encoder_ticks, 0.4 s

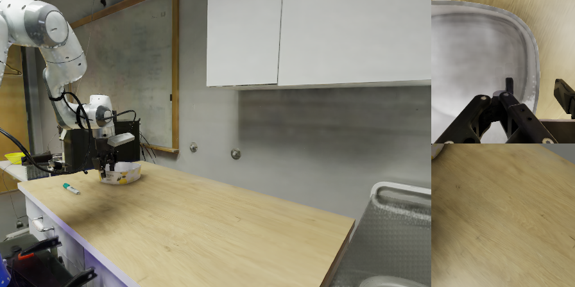R joints 1 15 31 -128 -15 145 -70, 479 298 53, 8 3 -100, -92 -37 -9, 48. Camera -37 -728 361, 77 62 -15, 63 -78 3
2058,2213,2400,589,1882,3696,1252,48

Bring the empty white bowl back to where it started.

2066,2221,2393,594,1873,3701,1266,48
